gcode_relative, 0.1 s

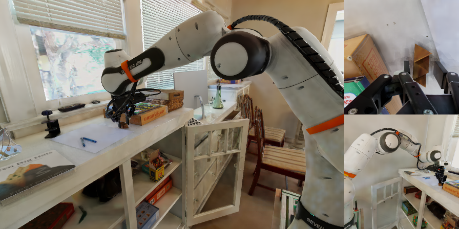R 774 31 21, 21 -17 -96, 27 96 -11, 39. Camera 125 526 294, 56 -78 -29, -82 -57 -2

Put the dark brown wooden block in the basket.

G91 G1 X-0.1 Y0.1 Z-1.3 A0.0 B0.0 C0.0 S35.9
